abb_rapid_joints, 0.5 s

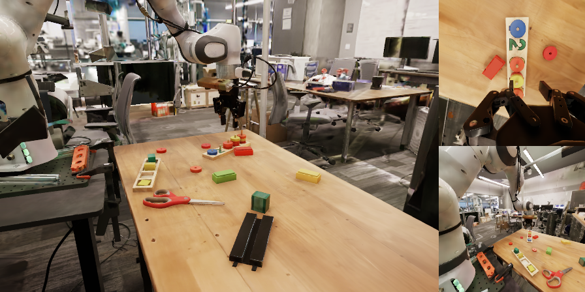R joints 2 34 6 -107 -5 142 -21, 639 87 95, 2 -1 -100, -53 85 -2, 50. Camera 329 -934 389, 24 91 -34, 97 -26 0
MoveAbsJ [2.3,34.5,6.0,-106.8,-5.2,142.0,-21.2], vmax, fine, tool0;
g_MoveTo 50.1;

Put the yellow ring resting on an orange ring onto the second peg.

MoveAbsJ [1.0,39.9,6.6,-99.8,-4.7,139.0,-24.0], vmax, fine, tool0;
g_MoveTo 49.3;
